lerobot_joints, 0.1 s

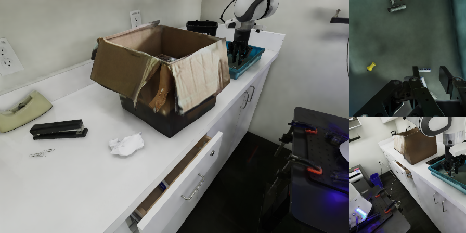R joints -19 27 -16 -107 8 131 -101, 522 -352 39, -4 -1 -100, -88 48 2, 35. Camera 398 623 439, 35 -68 -64, -89 -45 -1
{"j1.pos": -18.8, "j2.pos": 26.8, "j3.pos": -16.0, "j4.pos": -107.2, "j5.pos": 7.8, "j6.pos": 131.5, "j7.pos": -101.4, "grip.pos": 39}

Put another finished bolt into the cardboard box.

{"j1.pos": -20.3, "j2.pos": 27.0, "j3.pos": -14.9, "j4.pos": -108.1, "j5.pos": 10.1, "j6.pos": 133.5, "j7.pos": -104.5, "grip.pos": 39}
